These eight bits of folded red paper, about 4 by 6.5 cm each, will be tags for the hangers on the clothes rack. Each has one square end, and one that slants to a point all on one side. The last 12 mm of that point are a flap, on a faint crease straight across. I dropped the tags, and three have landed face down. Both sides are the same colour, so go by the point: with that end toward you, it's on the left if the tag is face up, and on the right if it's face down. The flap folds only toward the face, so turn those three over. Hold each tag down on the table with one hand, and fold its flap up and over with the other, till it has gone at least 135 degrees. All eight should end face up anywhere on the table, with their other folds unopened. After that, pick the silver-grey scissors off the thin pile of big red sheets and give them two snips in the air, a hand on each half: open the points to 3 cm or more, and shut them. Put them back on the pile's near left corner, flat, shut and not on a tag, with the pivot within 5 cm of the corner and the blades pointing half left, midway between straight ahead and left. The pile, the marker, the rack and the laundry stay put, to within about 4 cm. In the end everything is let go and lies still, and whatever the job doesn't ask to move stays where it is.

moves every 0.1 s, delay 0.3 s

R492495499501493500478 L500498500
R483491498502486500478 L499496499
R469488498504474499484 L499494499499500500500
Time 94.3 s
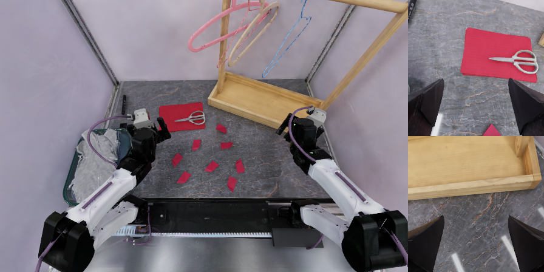C561 R590680359537542583587516453084 L443674361485527595597486519085

R458488498505464498500 L498491499
R445493500506452498500 L497487499499500499500
R435495503508444498500 L497482500
R424499506511435498500 L496479501501499498500
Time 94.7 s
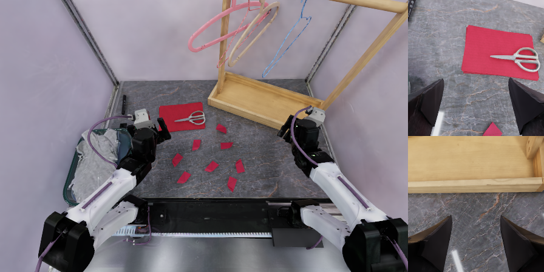C561 R586678358526541587592517465062 L443675360485529595597487519085

R417500507513429498500 L495479501501499498500
R412506507515424499500 L494482501500499498500
R410511506517422500500 L494484500
R413509506520424503500 L495487500500499498500
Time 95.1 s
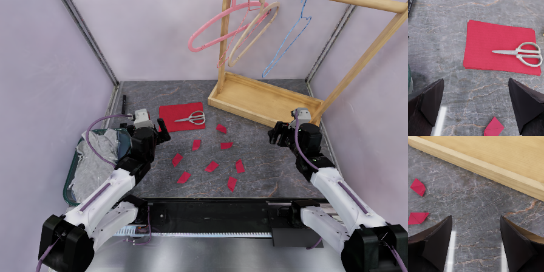C561 R572679357489540591598517505062 L443676359486532594598488519085

R416501510524427505500 L495488500
R423498511526433507500 L495488501501499498500
R429505507524439507500 L495488502502499498500
R444515501518450507500 L496488502502499498500
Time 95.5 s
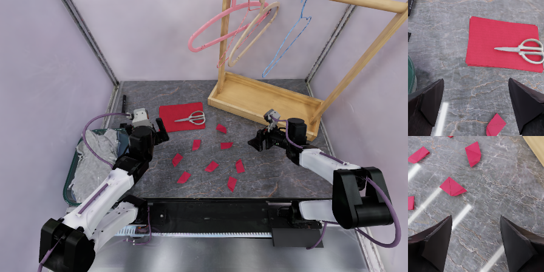C561 R546695357429541557568520571062 L442676358486536592598489519085

R456522495512459505500 L497488503503499498500
R474518491507473505500 L498487503503499498500
R485510489504483505500 L498486504504498498500
R493502489502490505500 L498486504504498498500
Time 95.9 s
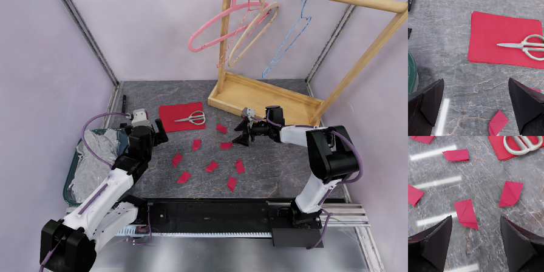C561 R527701363407532517520506598062 L441677357486539591598490519085

R494498493501493505500 L497486504504498498500
R494498494500495504500 L497486504504498498500
R494498495499496504500 L497486504504498498500
R495496495499496504500 L499487503504499498500
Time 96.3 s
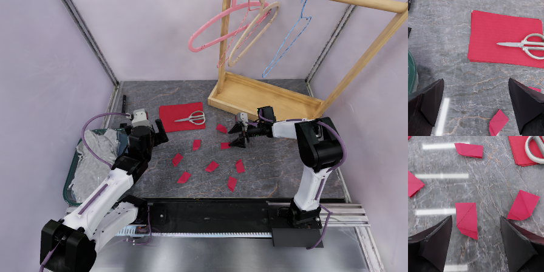C561 R523706361405531504504501600062 L441677357486539591598490519085

R494496495499496504500 L500491502503499498500
R495496495498496504500 L500496501
R495496495498496504500
R495496496498497503500
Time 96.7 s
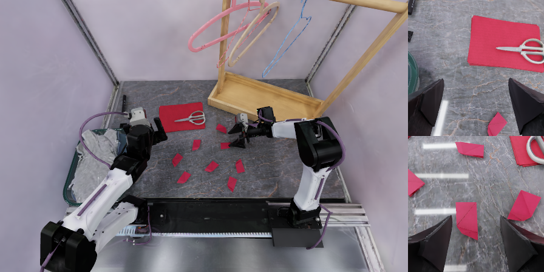C561 R523707361405531503504500600062 L440674358486537592597488520085

R496495498499498502500
R497495500
R498496501
R499498501
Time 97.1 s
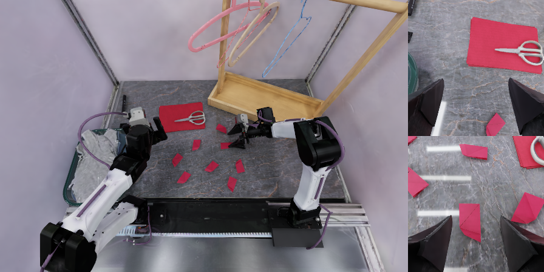C561 R523707360404528501501502600062 L440674358486536592597487520085

hold
hold
hold
hold
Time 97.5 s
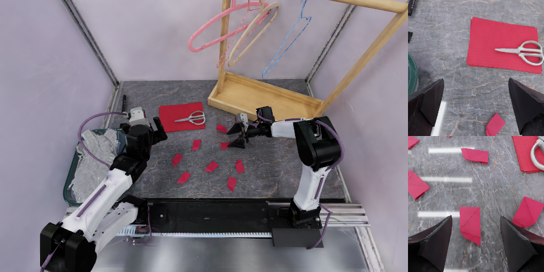C561 R522706360404527500500502600062 L440674358486536592597487520085

R499511495
R497522490500499500500
R498527490
R500530490
R501524494
R501516498
R502513498501501500500
R503514496500501499500
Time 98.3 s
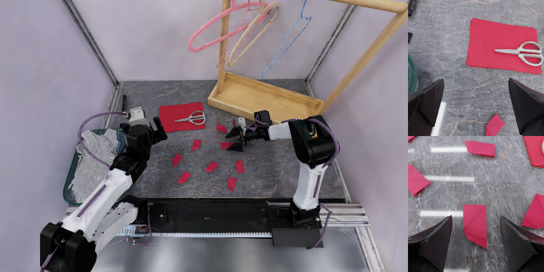C561 R521712358404527498499503600062 L440674358486536592597487520085

R503512495499501499491
R503511495499501499491
R503510495499501499487
R503510495499501499492
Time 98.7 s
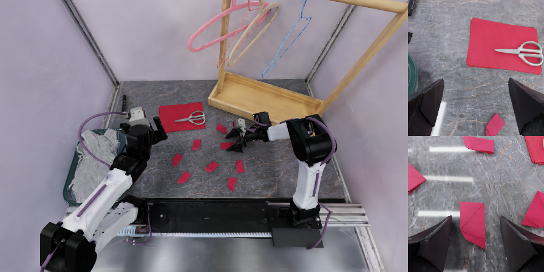C561 R521714358404527498499502600061 L440674358486536592597487520085

R503510495499501499487
R503509494499501499492
R503509494498501498482
R503509496498502498487
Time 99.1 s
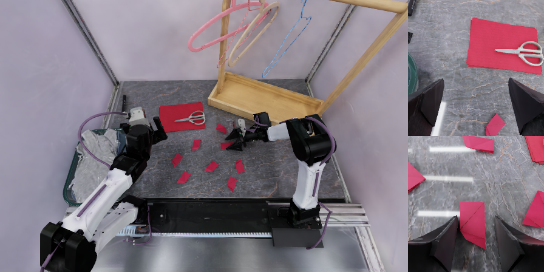C561 R521714358404527498499501600047 L440674358486536592597487520085

R503508497498502497491
R503507498498502497494
R502491499498502497494
R502475499498501497494
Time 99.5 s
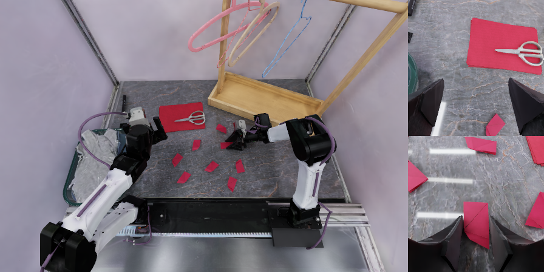C561 R521714358403525498498500600033 L440674358486536592597487520085

R498469497500500492504
R493463495503499488500
R486459497510496481500
R482457500516494475500
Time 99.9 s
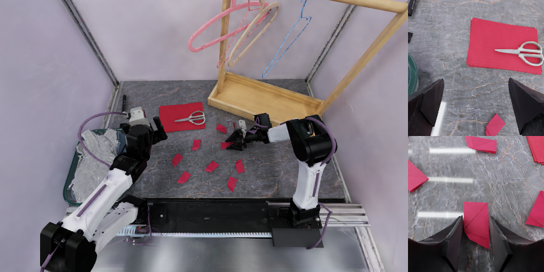C561 R521714357404527498499503600033 L440674358486536592597487520085

R483458501521491466500
R487462500524489460500
R493469500527485452500
R500475500530481446500
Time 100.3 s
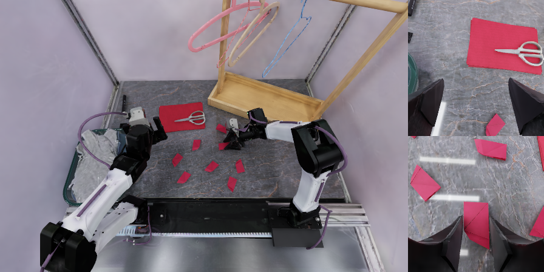C561 R516707353411545496495499600033 L440674358486536592597487520085

R509483503532477442500
R515492506533474439500
R523504509532473438500
R527506513532472438500
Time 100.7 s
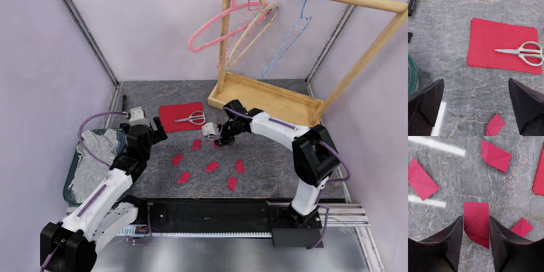C561 R509699353433575498477482596033 L440674358486536592597487520085

R527502519530473445500
R523496525529474452500
R519493527525478462500
R515492527521482469500
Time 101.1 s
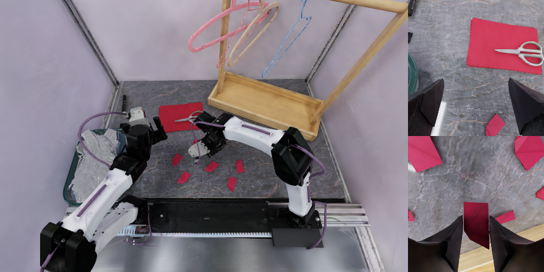C561 R510704351489598514436482575033 L440674358486536592597487520085

R510494521515488480500
R507499515510492488500
R503501511507495494500
R499500509505497498500
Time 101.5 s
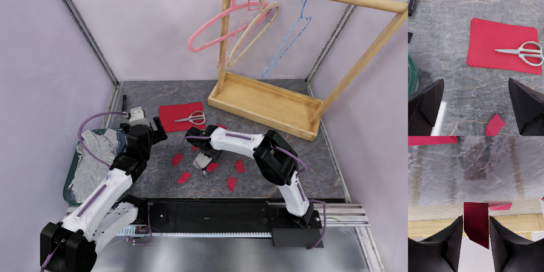C561 R515708356520592534418497557033 L440674358486536592597487520085

R496497509505498499500
R497494507504498500500
R497492506504498500500
R498490505503498500500
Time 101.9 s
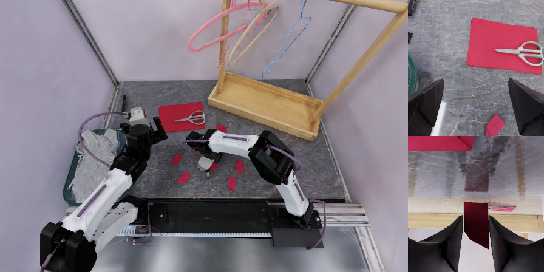C561 R518711358526589538416501553033 L440674358486536592597487520085

R497489506503498500500
R498489506503498500500
R497489505503499500500
R497490505
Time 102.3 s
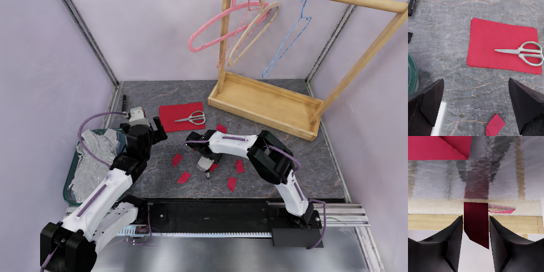C561 R518712358526589539415501553033 L440674358486536592597487520085

R497491504
R496492503
R496492503
R496493503
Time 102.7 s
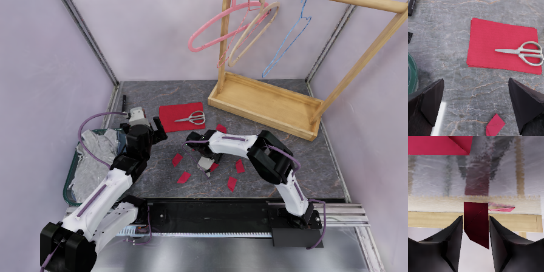C561 R518711359527588540415502552033 L440674358486536592597487520085

R497494502
R498495501
R499497500
R500497500
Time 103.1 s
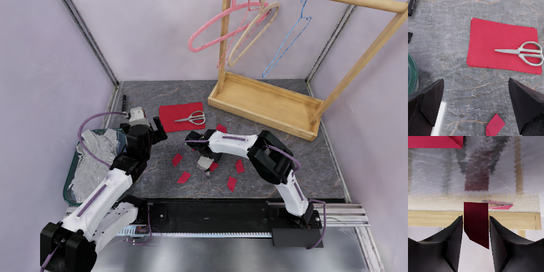C561 R517710359526587541415501552033 L440674358486536592597487520085

R500498500
hold
hold
hold
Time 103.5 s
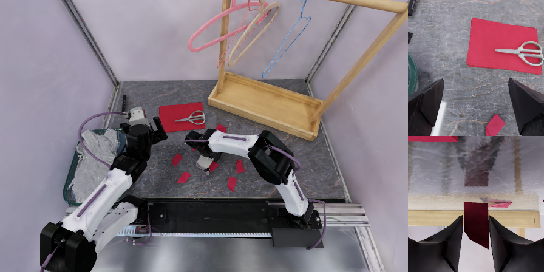C561 R517709360525587542415500552033 L440674358486536592597487520085

hold
R500502499500500500514
R500502499500500500511
R500503499500500500524
R501503499499500500515
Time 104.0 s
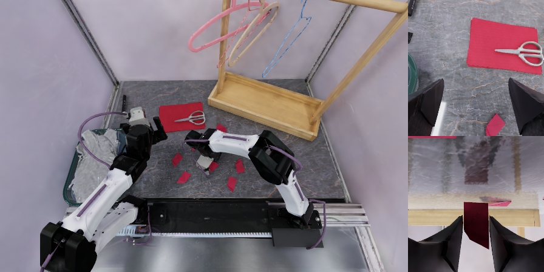C561 R517709360525587542415499552034 L440674358486536592597487520085

R501503499499500499516
R501502499499500499506
R500493497
R499483496
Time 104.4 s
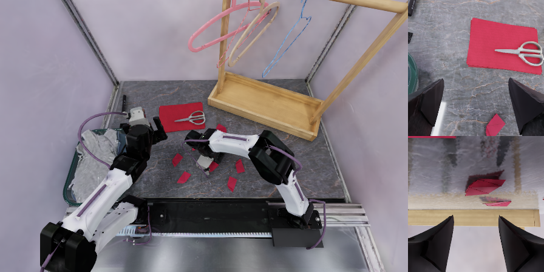C561 R517709360525587542415499552058 L440674358486536592597487520085

R498475495
R498470493
R506474494500505502500 L508502492500502501477
R516482495499511504500 L515503484500503501477
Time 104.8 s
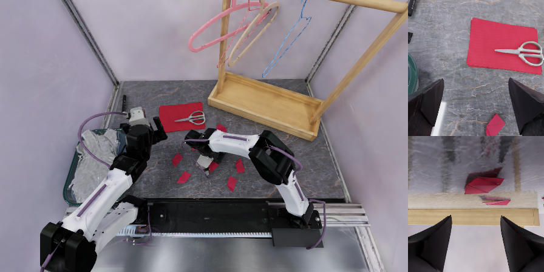C561 R516707360525587542415499552063 L440674358486536592597487520085

R526489496499519508500 L528506473500506502484
R532491496499525512500 L537512463500508502500
R538492494499532516500 L543524455499509503500
R543493490499537519500 L544533451497508505500
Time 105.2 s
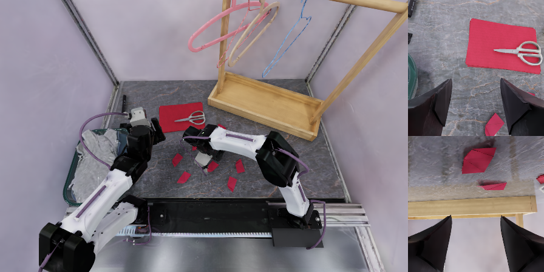C561 R515699359523587543416495554063 L443672357487534593598487518063

R545495483499541522500 L548538450497508506500
R544498479498544525500 L549538451499507506500
R541499476499546527500 L551540455500507507500
R537500476499547529500 L552541458502506507500
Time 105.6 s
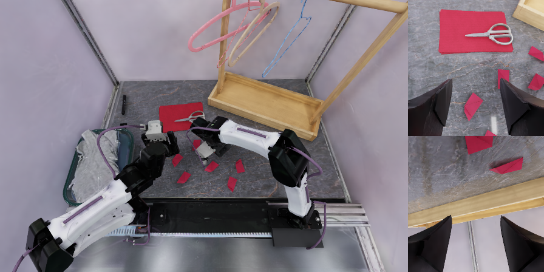C561 R524694360519589541436480574063 L461674344503531595599488500062

R533503474499546529500 L556539463503506505500
R528505475500545530500 L562533466505507502500
R521507477501542529500 L567521471505507497500
R515507479501539529500 L573514474505508493500
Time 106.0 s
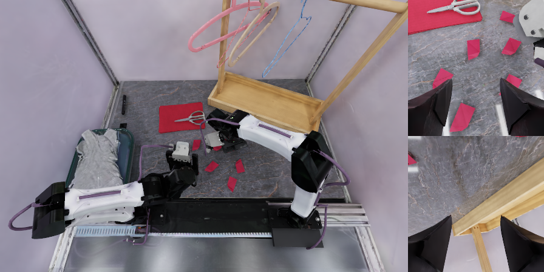C561 R538689354513593536478468592063 L482686329516534593599498484062

R509509482501534526500 L568513477504507493500
R505510484501530524500 L562514478504507494500
R501511487500524520500 L551514482504506496500
R498512490499520517500 L543514485503505497500
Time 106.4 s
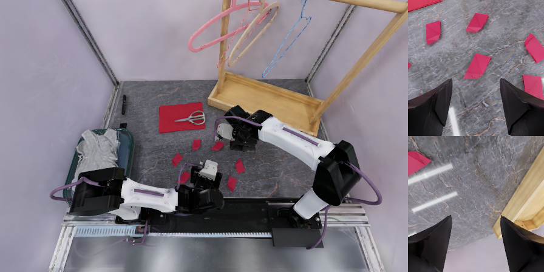C561 R546688348504593535517465592063 L500697320524534591596506473062

R495511495499513513500 L525511491503503499500
R494511498498509509500 L511509495503501499500
R495511499498505506500 L501506497
R496510500498504504500 L498506497
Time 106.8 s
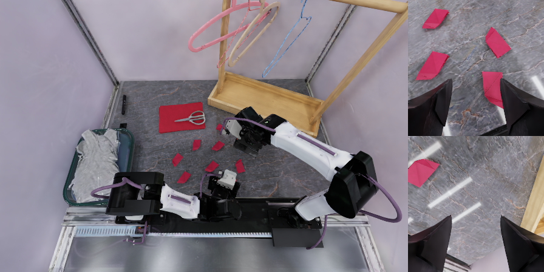C561 R549688343496593538547469583063 L520704314532532589594502465062

R497510500498503504500 L495506497502500502500
R497510500498503503500 L494505497502500504500
R498509500499502503500 L493505497502501504500
R498507500 L492504497502501504500
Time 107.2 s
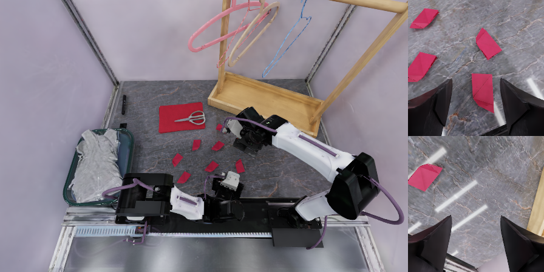C561 R548688342494592538551470581063 L523705314534530589594499465062

R499505500 L492505496502500504500
R499502500 L491506496502500505500
L491506497501500505500
L491506498501500505500
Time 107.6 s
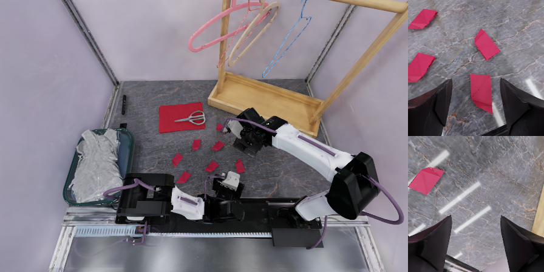C561 R548690342492592538553472580063 L524705314534530589593498465062

L492506500501500504500
L495504500
L498502500
hold
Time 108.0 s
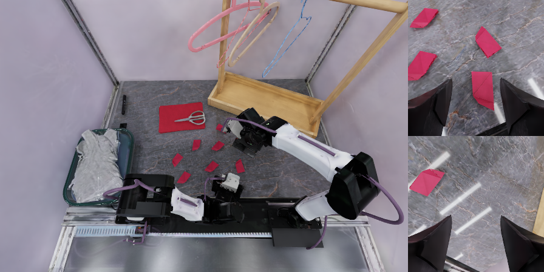C561 R547690343491592538554472579063 L522706313534529589593501464062

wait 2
L509508497
L517516495
L517519495
L517513497499500496500
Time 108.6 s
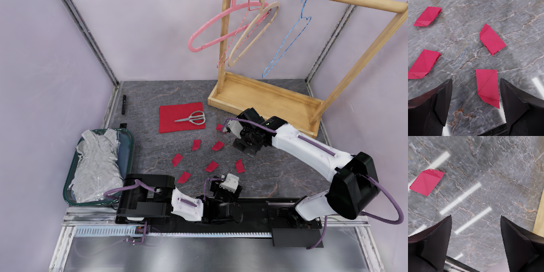C561 R547690343492592538554472580063 L521707313533530590593503464062

L514503499499500492500
L513505499497501494500
L511507499497502496500
L509507498496502497500
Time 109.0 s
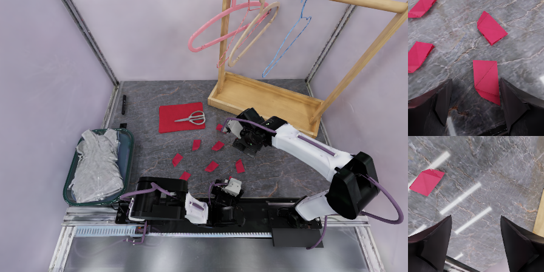C561 R547691343492592538554472580063 L522713312532529590593508465062

L509507498496502498491
L508507497496503499491
L507507498496503499486
L505507498497502500492
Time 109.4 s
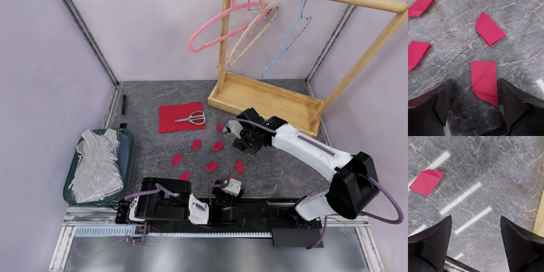C561 R547691343492592538554472580063 L523714312532528591594506465061

L504507499497502501487
L503507499497502501492
L502506499497502502482
L500506499498501502487
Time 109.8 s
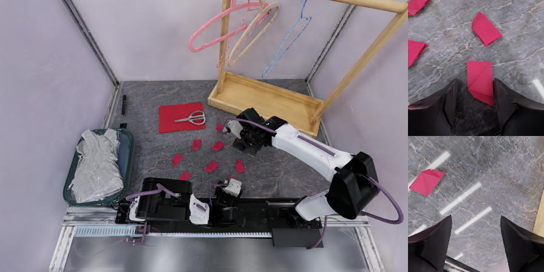C561 R547691343492592538554472580063 L524714312533528590593503464046

L499505499498501502491
L498503500499501503493
L499487500499501502493
L500471500499500501494
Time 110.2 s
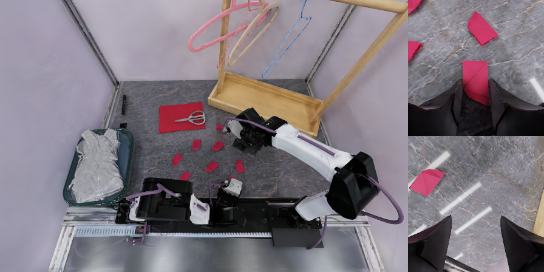C561 R547691343492592538554472580063 L526714311535528589593502463034

L496466500497504507504
L492461501495508511500
L490457503492514518490
L485458505490519527504
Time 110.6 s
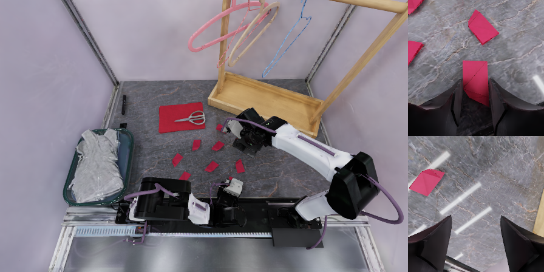C561 R547691343492592538554472580063 L524714311534531589592506462034

L477462504487526538500
L471467501484532547500
L463474499481537556500
L455481497479541561500
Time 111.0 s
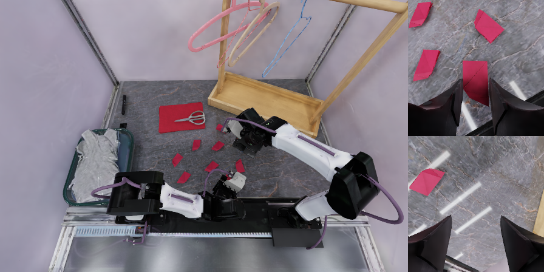C561 R547691342492592537554473580063 L520705311537546581584521450033

L449489495478544565500
L444497494476546567500
L443507494476546567500
L443510496477544565500
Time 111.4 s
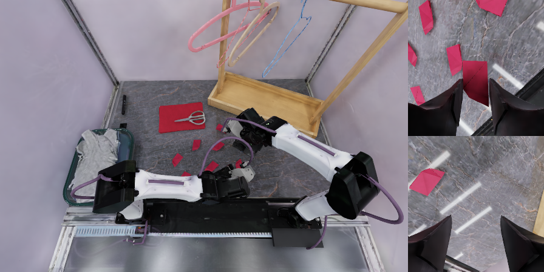C561 R547691342492592537554473580063 L512697313527576559548543423033

L449509498479539557500
L457506501481535549500
L467505503485528538500
L475505505488523530500
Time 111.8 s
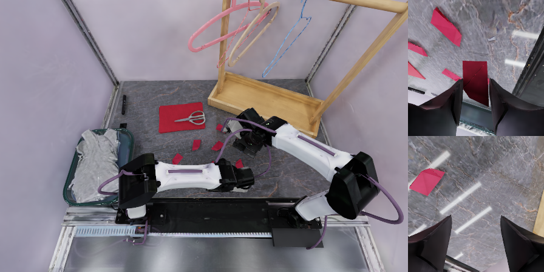C561 R547691342492592537554473580063 L500700312494593537493536407033

L486505505493516518500
L494506506496510509500
L499505506499506502500
L500505505501504500500
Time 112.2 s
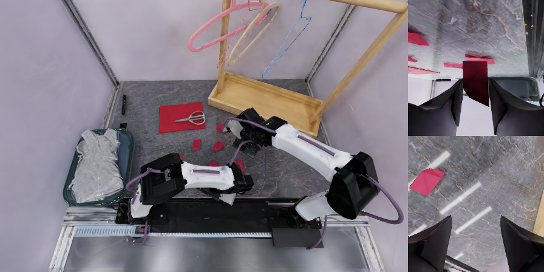C561 R547691342492592537554473580063 L488706311459587526454505412033

L500504505501503500500
L500503505
L500501505
L500499505
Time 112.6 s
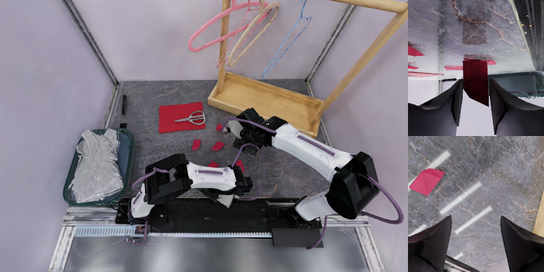C561 R547691342492592537554473580063 L487708312456586525449499414033

L500498505
L500498505
L500498505
L499497504
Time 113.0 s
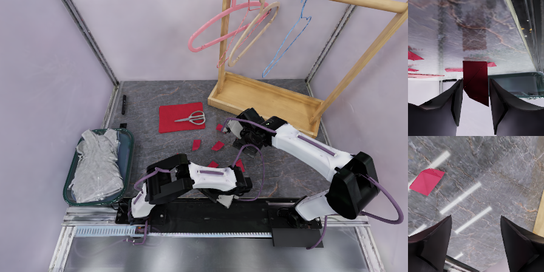C561 R547691342492592537554473580063 L487709312456586525448499414033

L499497503
L500497502
L501497501
L501497501
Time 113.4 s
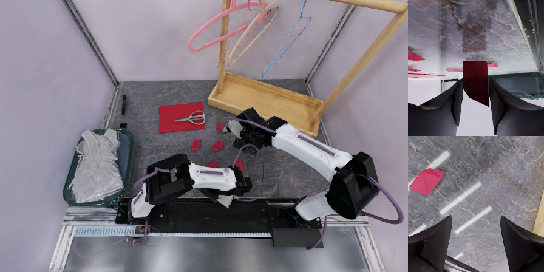C561 R547691342492592537554473580063 L487709312456586526447499415033

L501497500
L501497500
L501497500
L501498500
L501498500
hold
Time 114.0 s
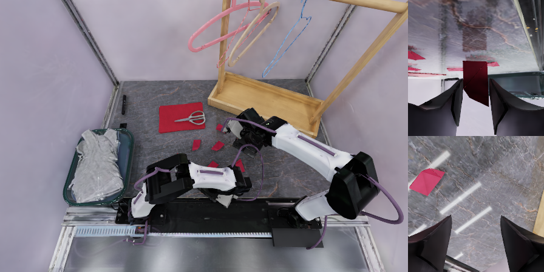C561 R547691342492592537554473580063 L487709313456585527447499415033

hold
hold
L500501500500500500514
L500501500500500500511
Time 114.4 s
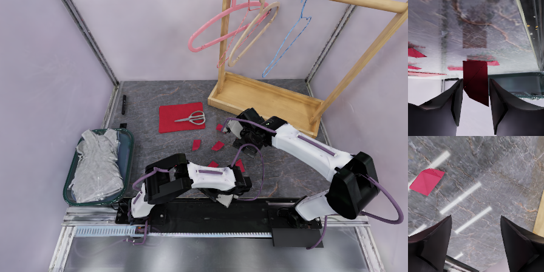C561 R547691342492592537554473580063 L487708313456586527447500415033

L500502500500500500524
L500502500500500500514
L500502500500500500516
L500501500500500500506
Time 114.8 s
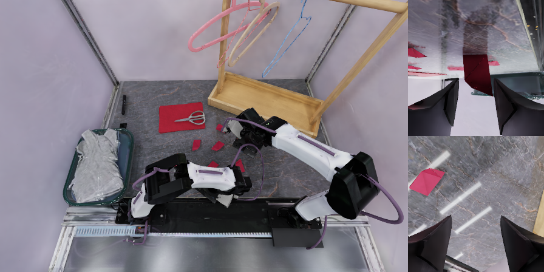C561 R547691342492592537554473580063 L487708313456586527447500415047

L501491499
L503482498
L504474497
L506468496
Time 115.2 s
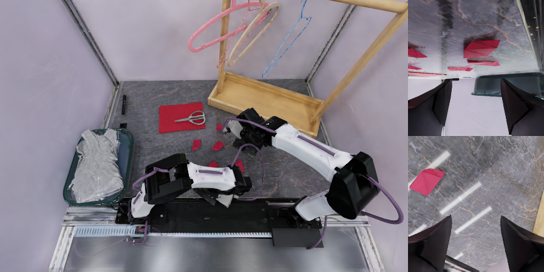C561 R547691342492592537554473580063 L487708313457586527447500415064

R500498500 L502473499501496494500
R501496500 L495480501502492489500
R501494500500501500500 L487487506504485480500
R501492500 L482494511505478472500
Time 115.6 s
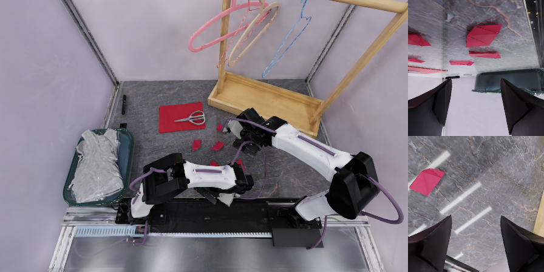C561 R548691342492592537554473580063 L489703313458586528447501415064

R500490501500502501500 L481500517507472462500
R500488502501502502500 L485503520509468454500
R499487503502503503500 L488505523510465447500
R499486505503504504500 L492505527512464442500
